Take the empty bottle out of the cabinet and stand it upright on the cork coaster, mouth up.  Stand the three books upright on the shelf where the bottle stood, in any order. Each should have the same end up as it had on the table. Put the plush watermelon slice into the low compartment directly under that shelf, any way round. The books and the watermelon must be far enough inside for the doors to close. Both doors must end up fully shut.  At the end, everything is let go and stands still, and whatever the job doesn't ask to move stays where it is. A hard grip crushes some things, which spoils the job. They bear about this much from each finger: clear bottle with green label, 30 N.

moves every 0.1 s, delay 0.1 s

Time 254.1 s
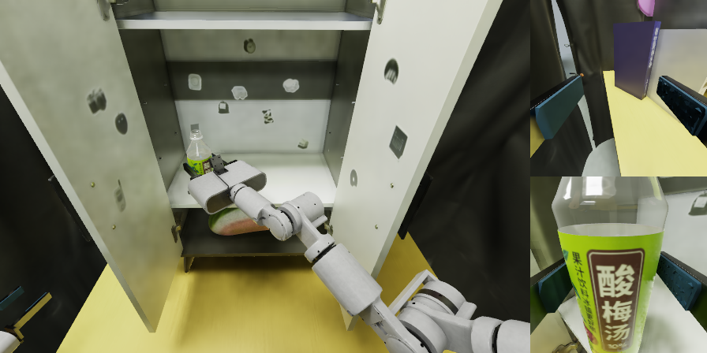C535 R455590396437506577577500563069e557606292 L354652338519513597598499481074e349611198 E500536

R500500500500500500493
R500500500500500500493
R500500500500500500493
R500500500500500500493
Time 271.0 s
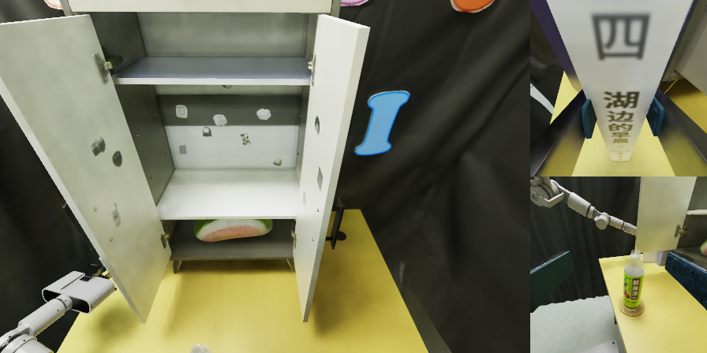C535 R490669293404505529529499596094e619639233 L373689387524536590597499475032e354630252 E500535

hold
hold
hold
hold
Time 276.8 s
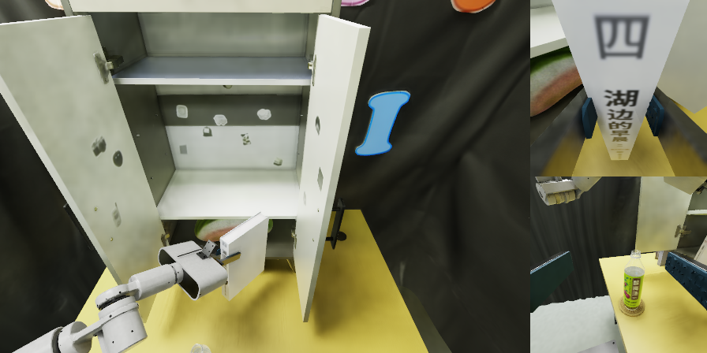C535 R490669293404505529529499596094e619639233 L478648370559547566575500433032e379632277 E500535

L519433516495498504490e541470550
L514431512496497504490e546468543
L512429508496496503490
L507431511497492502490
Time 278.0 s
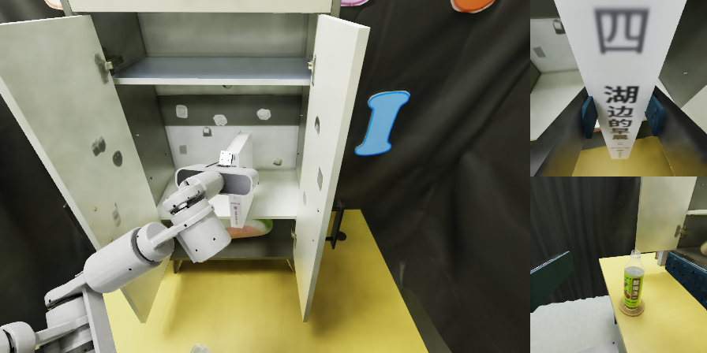C535 R490669293404505529529499596094e619639233 L478599402507540591600500492032e419603308 E500535

L498505550504494501490
L500504541502497500490
L501504531
L501505521
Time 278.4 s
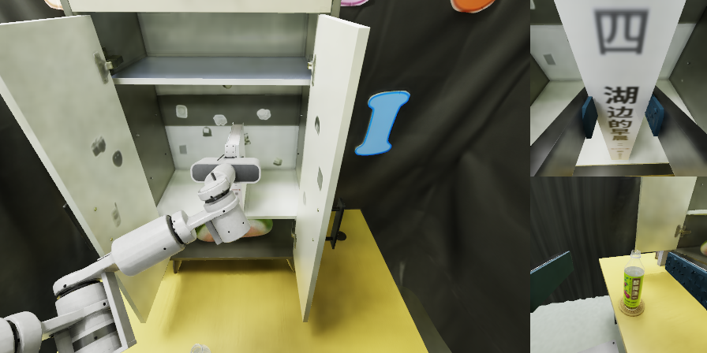C535 R490669293404505529529499596094e619639233 L478602417502538593600501498032e423599309 E500535

L501507514
L501506509
L501505505
L501505503
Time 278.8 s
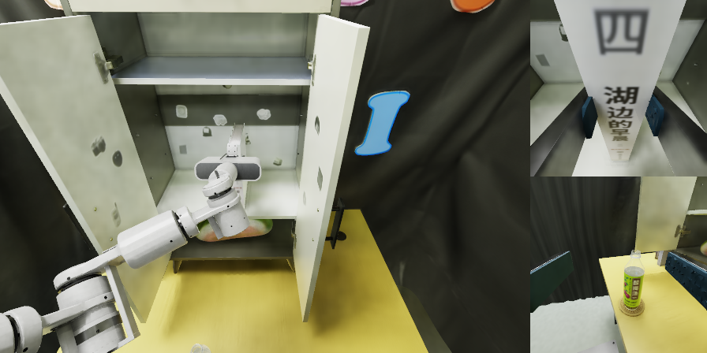C536 R492668295404505528528499596094e621638237 L477604425501537593600500499032e424596311 E500535

L501505501
hold
hold
hold
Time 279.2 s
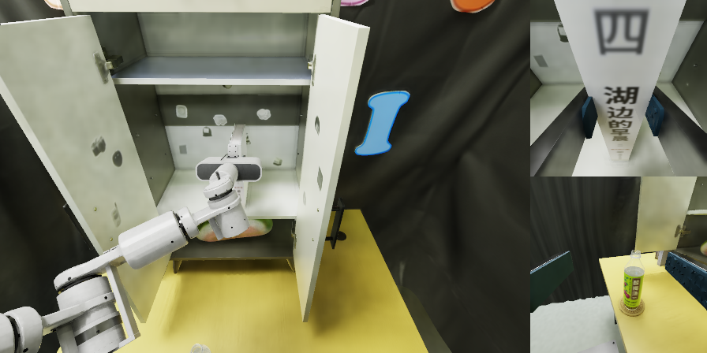C536 R492668295404505528528499596094e621638237 L478605425501536593600500499032e424596311 E500535

hold
L500499500500500500534
L500499500500500500534
L500499500500500500529
L500500500500500500515
hold
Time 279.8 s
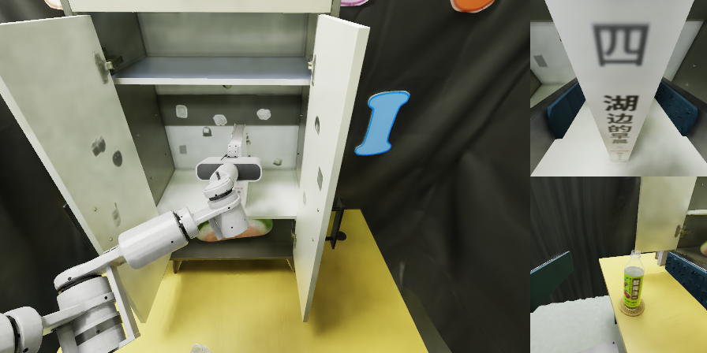C536 R492668295404505528528499596094e621638237 L478604425501536593600500499065e424596311 E500535

hold
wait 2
L499495490
L499491480
L499488466
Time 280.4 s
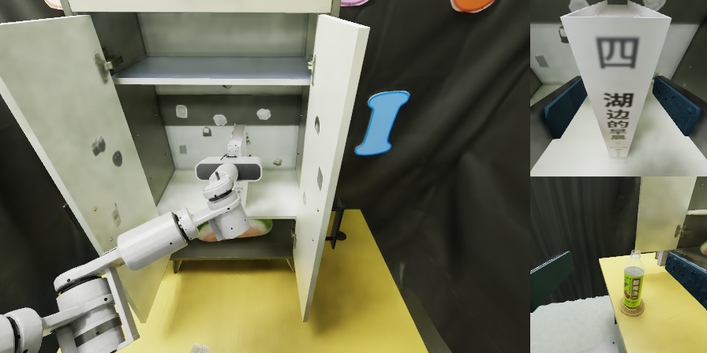C536 R492668295404505528528500596094e621638237 L478602421502536593600499499066e424598310 E500535

L498484455
L497489460499501500500
L497496469
L491516475494505501500
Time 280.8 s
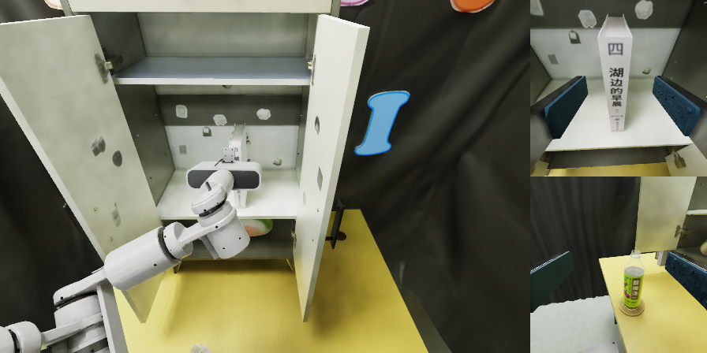C536 R492668295404505528528500596094e621638237 L477597405503536593600499498066e420604307 E500535

L488533477490509501500
L482550482487511501528
L480560485485513502528e466525486
L479563486485513503518e467522485
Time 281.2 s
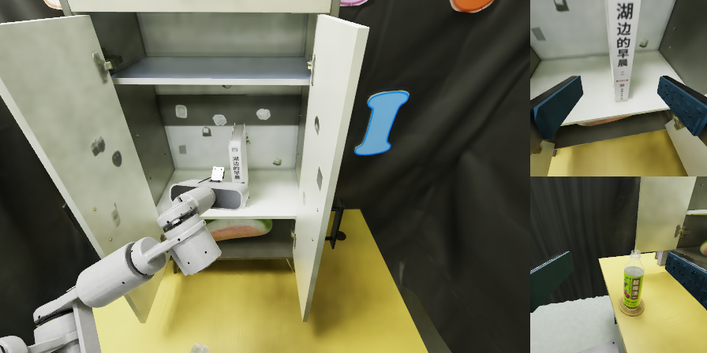C536 R492668295404505528528500596094e621638237 L472613398514550585599501483082e411611304 E500535

L480562487485513503500
L480561482488512504500
L480558477491510503500
L481558470493509502500e470525469
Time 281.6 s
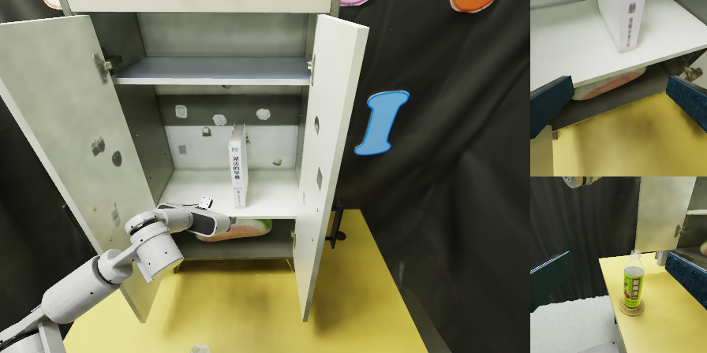C536 R492668295404505528528500596094e621638237 L464639390526566570594500465094e396619297 E500535

L481555467496508502500e472527462
L482553461499507501500
L482550457501506500500
L483547453502505498500
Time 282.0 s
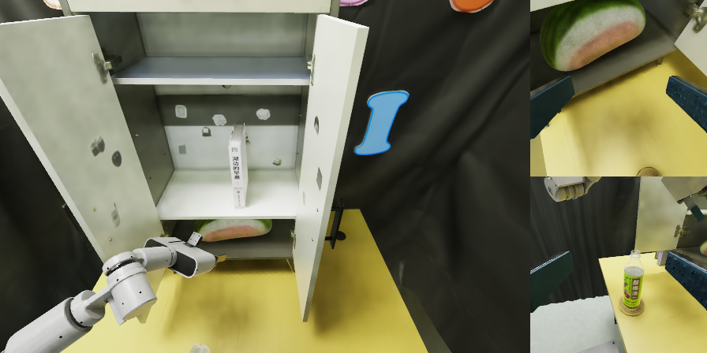C536 R492668295404505528528500596094e621638237 L456662376533570564589500454094e383630280 E500535

L484545451503503497500
L481542450504502498500
L479540449505502498500
L472536450505501497500
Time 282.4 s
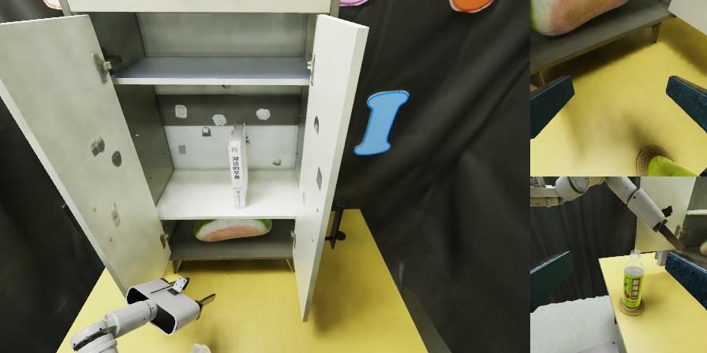C535 R490669293404505529529500596094e619639233 L449681354539564566586500448094e370638253 E500535

L465534451504500497500
L456528457503499498500
L451521463502498499500
L443514470501497500500
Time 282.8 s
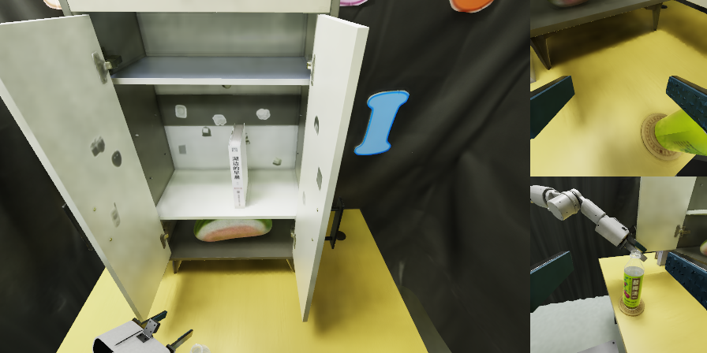C535 R490669293404505529529500596094e619639233 L430694334541557571587500450094e360633222 E500535

L439508476500495500500
L441500488499494500500
L443494498499494500500e474477490
L447488516500493500500
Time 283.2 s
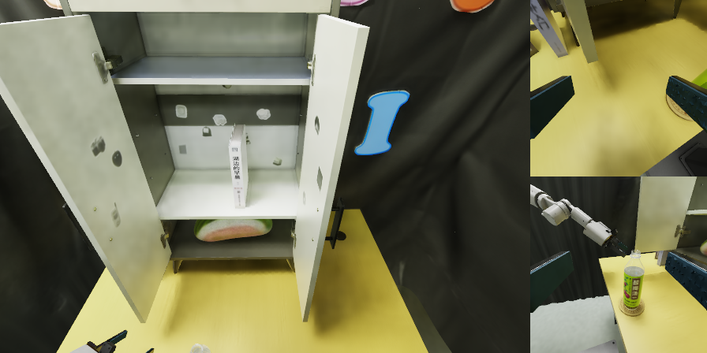C535 R490669293404505529529500596094e619639233 L404695329535558574591499458094e351625212 E500535

L450483531501492500500
L456479543502491500500
L463477549503492500500
L468476554503492499500
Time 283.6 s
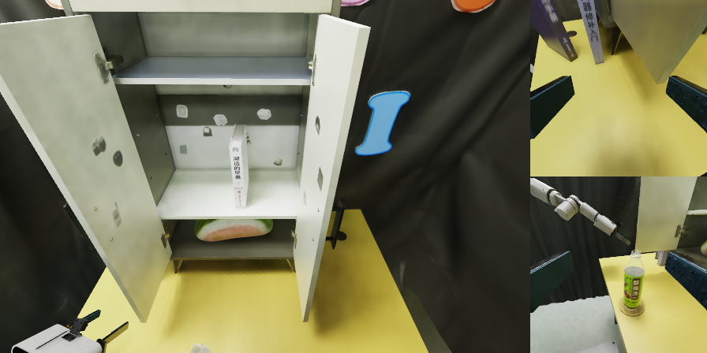C535 R490669293404505529529500596094e619639233 L388688342527556578595500468094e344621218 E500535

L472475556503491499500
L476474558503491500500
L478474559503492500500e495497547
L480474560503493499500e498496548
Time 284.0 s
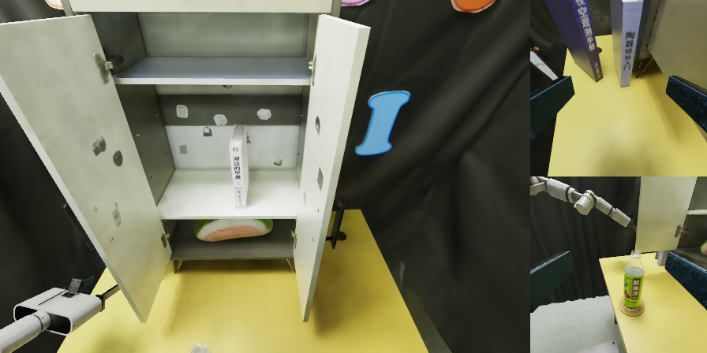C536 R492668295404505528528500596094e621638237 L375676370515552584599499483094e343620238 E500535

L481474559504493500500
L483474560504492500500
L485474562503492499500
L487474560503493499500
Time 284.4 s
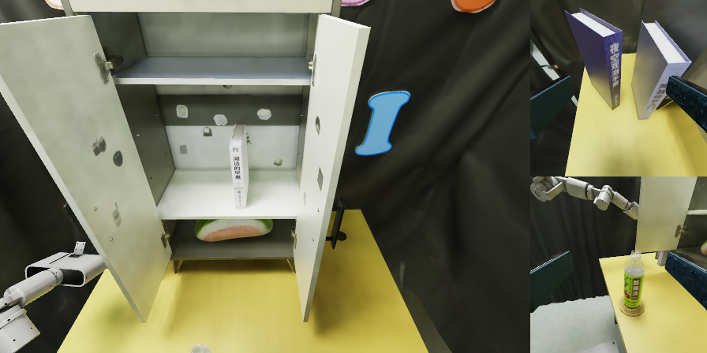C536 R491668295404505528528500596094e621638237 L368667392506549587600500493094e345620255 E500535

L488474559504493500500
L492479545503495500500
L495484534502496500500
L496492517
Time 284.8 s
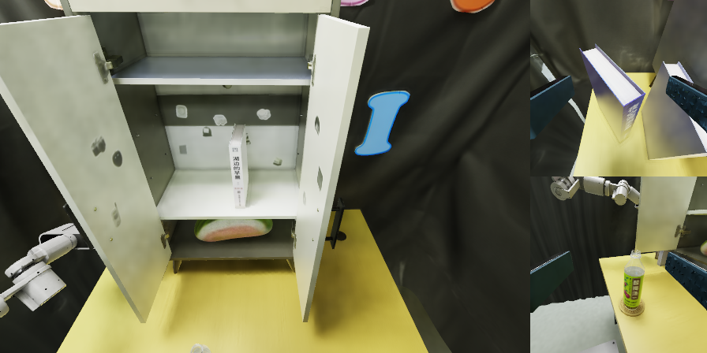C536 R492668295404505528528500596094e621638237 L362658415498545589600499503094e351618273 E500535

L500496504
hold
hold
L500507509
L501513518
